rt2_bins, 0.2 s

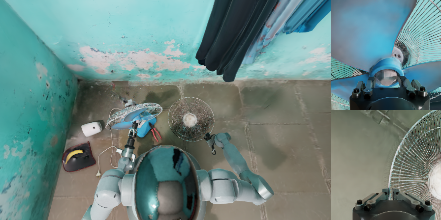R 315 -334 59, 22 17 -96, 84 47 28, 7. L 386 206 334, 96 -23 14, -12 6 99, 47. Camera 69 3 1450, 34 0 -94, -1 -100 0

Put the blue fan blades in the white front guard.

0 123 125 128 128 128 128 251 128 128 128 128 128 128 134
